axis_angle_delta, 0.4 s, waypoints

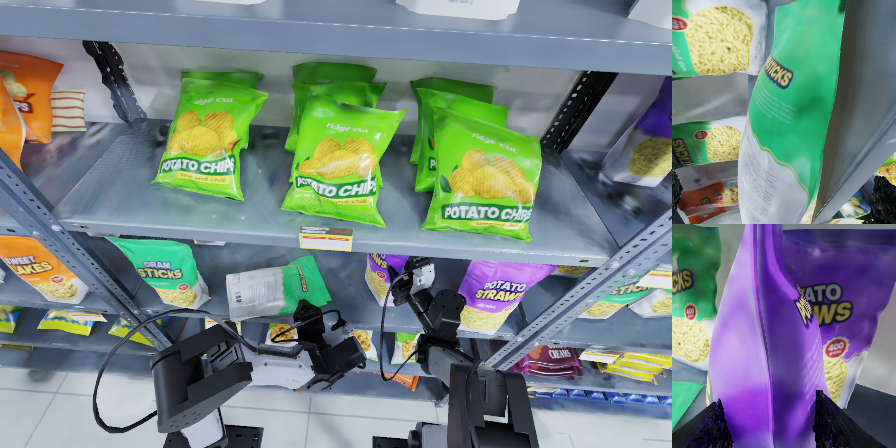R 383 -167 196, 89 46 -3, 46 -89 2, 39. L 279 57 81, 87 33 -36, -34 -12 -93, 93. Camera -79 -20 865, 66 2 -75, 6 -100 3

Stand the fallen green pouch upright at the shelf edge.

right position: 0.0 0.0 0.0; gripper: 0.0
left position: 8.0 3.0 -3.5; rotation: 0.33 -0.72 0.61 5.4; gripper: 9.4
